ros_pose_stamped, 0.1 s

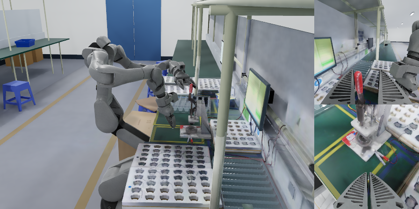R 472 -199 106, 29 27 -92, 69 -72 1, 5. L 560 -83 327, 34 -93 -17, -94 -34 -1, 70. Camera 539 -1765 818, -10 93 -34, 99 11 0
right_pose: {position: {x: 0.4720, y: -0.1988, z: 0.1062}, orientation: {x: -0.909, y: -0.364, z: -0.189, w: 0.073}}
right_gripper: {position: 0.0048}
left_pose: {position: {x: 0.5601, y: -0.0832, z: 0.3266}, orientation: {x: 0.625, y: -0.440, z: 0.530, w: 0.367}}
left_gripper: {position: 0.0698}

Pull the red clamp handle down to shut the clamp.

right_pose: {position: {x: 0.4869, y: -0.2222, z: 0.1074}, orientation: {x: -0.916, y: -0.337, z: -0.205, w: 0.067}}
right_gripper: {position: 0.0025}
left_pose: {position: {x: 0.5416, y: -0.0831, z: 0.3233}, orientation: {x: 0.627, y: -0.439, z: 0.526, w: 0.369}}
left_gripper: {position: 0.0697}
